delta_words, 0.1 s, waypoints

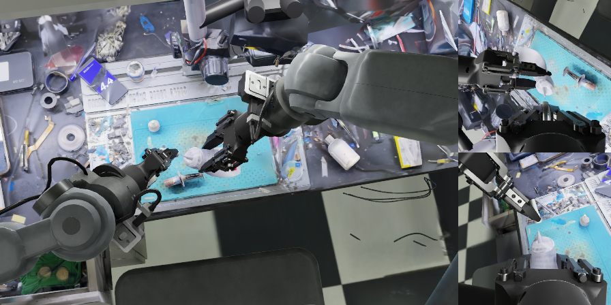R -44 1105 274, -57 80 -19, 6 26 96, 41. L -96 1062 272, 39 76 52, -61 63 -47, 12. Camera 1209, 0 97 25, 100 0 0

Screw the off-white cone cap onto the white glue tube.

R right 0 tipaway 0 close 41 L right 12 down 11 near 2 tipnear 1 close 12
